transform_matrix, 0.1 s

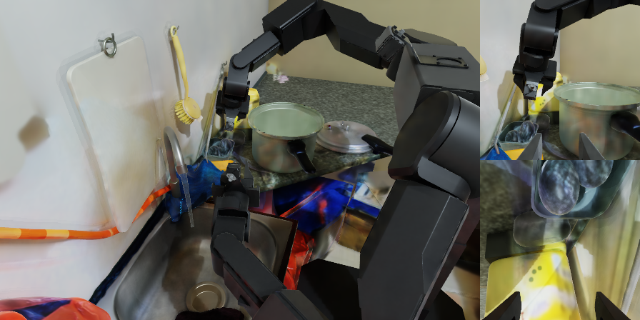R 500 -249 167, 28 -46 -84, 95 27 17, 50. L 359 81 219, 19 -95 25, -98 -19 1, 24. Camera 173 662 656, 25 -78 -57, -95 -31 0
right matrix: -0.153 0.947 0.283 0.500 0.842 0.275 -0.464 -0.249 -0.517 0.167 -0.839 0.167; gripper: 0.050
left matrix: -0.043 -0.982 0.186 0.359 0.250 -0.190 -0.949 0.081 0.967 0.005 0.254 0.219; gripper: 0.024

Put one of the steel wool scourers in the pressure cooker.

right matrix: -0.141 0.948 0.285 0.507 0.851 0.263 -0.455 -0.245 -0.506 0.179 -0.844 0.155
left matrix: -0.043 -0.982 0.186 0.359 0.251 -0.191 -0.949 0.081 0.967 0.005 0.254 0.219; gripper: 0.025
